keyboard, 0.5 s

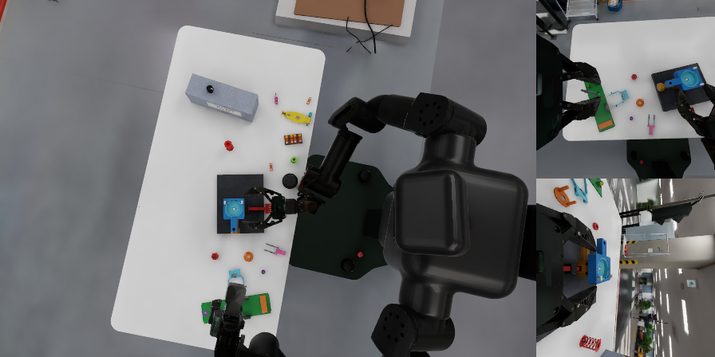R -92 1112 12, -99 15 -2, -2 1 100, 83. L -124 1029 -285, -13 98 12, 97 15 -21, 32. Camera 1193, 1 99 11, 100 -1 0

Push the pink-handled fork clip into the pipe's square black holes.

R> d31 r6 w10 i5 q2 x1 L> d24 f15 w17 k2 e12 j2 x1
